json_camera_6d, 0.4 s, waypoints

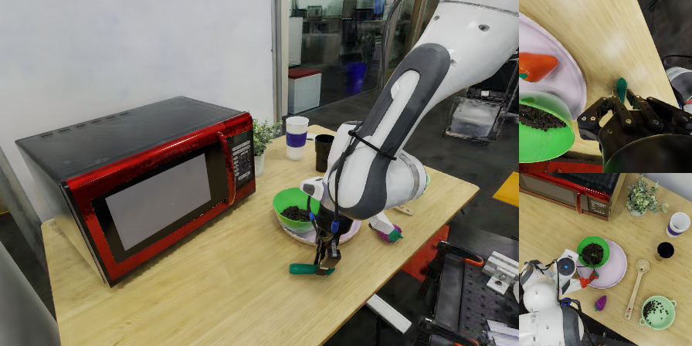R 144 219 663, -13 91 40, -4 40 -92, 28. Camera 561, -2 -85 -52
{"arm": {"position": [0.144, 0.219, 0.663], "rotation": [0.990, 0.138, 0.018, -0.039, 0.398, -0.916], "gripper": 0.028}}

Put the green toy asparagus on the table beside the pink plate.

{"arm": {"position": [0.145, 0.203, 0.653], "rotation": [0.992, 0.126, 0.022, -0.030, 0.401, -0.915], "gripper": 0.060}}
